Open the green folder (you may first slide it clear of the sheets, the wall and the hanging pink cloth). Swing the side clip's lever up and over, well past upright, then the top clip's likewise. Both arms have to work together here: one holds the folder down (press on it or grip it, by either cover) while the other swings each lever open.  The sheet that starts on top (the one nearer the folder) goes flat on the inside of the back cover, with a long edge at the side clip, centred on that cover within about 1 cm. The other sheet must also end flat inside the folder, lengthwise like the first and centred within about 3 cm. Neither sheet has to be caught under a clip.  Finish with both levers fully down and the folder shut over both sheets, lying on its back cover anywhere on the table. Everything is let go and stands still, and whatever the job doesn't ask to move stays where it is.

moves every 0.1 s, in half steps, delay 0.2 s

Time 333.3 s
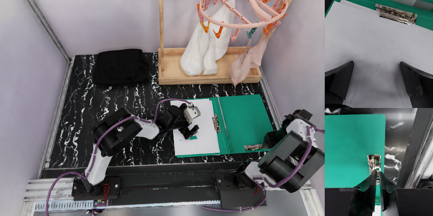C561 R616717316518598500505499400007 L536720349583544534538500408091

R510540503 L484524508497494510500
R508536503 L486524508495492508500
R508534503 L484524508495492508500
R505532502 L485524510495492508500
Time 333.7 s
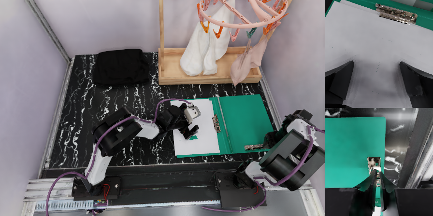C561 R617718316518598499505499400006 L536720349583544534538500408091

R505532502 L484524508495494508500
R503532503 L484524508495494510500
R503528503 L485524510495492508500
R501524502 L484524508495492508500
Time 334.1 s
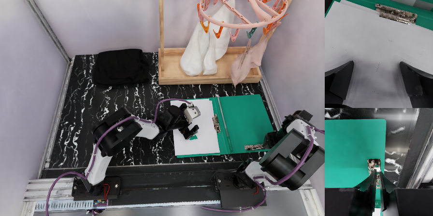C561 R618719316518598500505499400007 L536720349583544534538500408091

R499522503 L485524510495492508500
R498520501 L484524508495494508500
R496518501 L484524508495494508500
R496516501 L484524508495494508500
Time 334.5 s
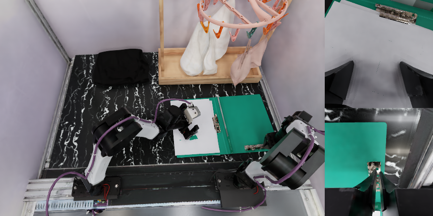C561 R618720316519598500506499400007 L536720349583544534538500408091

R494514502 L484524508495492508500
R494510500 L486524508495492508500
R494508500 L485524510495492508500
R492508501 L485524510497494508500
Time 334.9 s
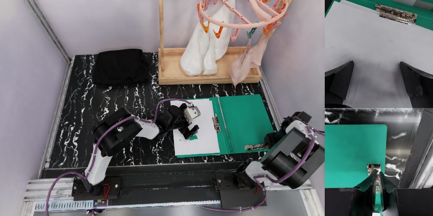C561 R619721316520598501506499400006 L536720349583544534538500408091

R492506501 L485524510497494508500
R492504501 L484524508495494508500
R492502501 L485524510495492508500
R492502501 L484522508495492508500
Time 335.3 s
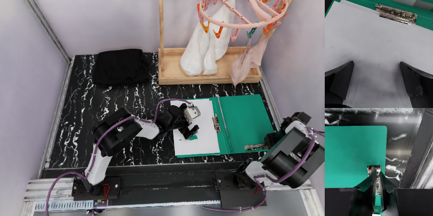C561 R619722316520598501506500400006 L536720349583544534538500408091

R492502501 L486524508495492508500
R492502501 L484524508495494508500
R492502501 L485524510495494508500
R492502501 L484524508495494508500
R492502501 L486524508495492508500
R492502501501502504514 L484522508495492508500
R492502501501502504511 L485524510495492508500
R492502501501502504510 L484524508495494508500
R476502492498496511500 L485524510497494508500
R467502487495494515500 L484524508495494508500
